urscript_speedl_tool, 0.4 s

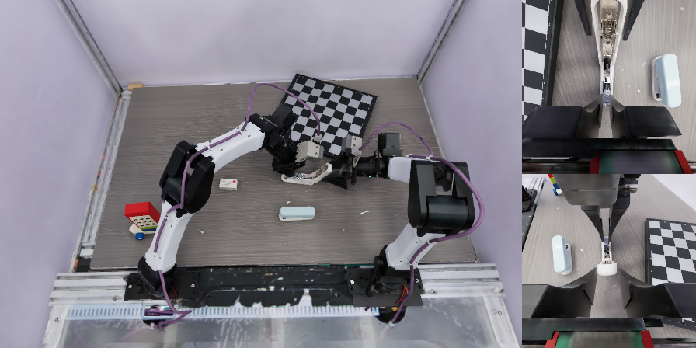R 163 876 488, -95 25 21, 22 1 98, 43. L 62 899 504, 58 81 -11, -17 -2 -99, 11. Camera 948, -4 87 48, 100 4 0

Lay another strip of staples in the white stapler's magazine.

speedl(in_tool([0.000, 0.000, 0.000, 0.00, 0.00, 0.00]), a=5) # right
rq_move(126) # right
speedl(in_tool([0.000, 0.000, 0.001, 0.00, 0.00, 0.00]), a=5) # left
rq_move(235) # left
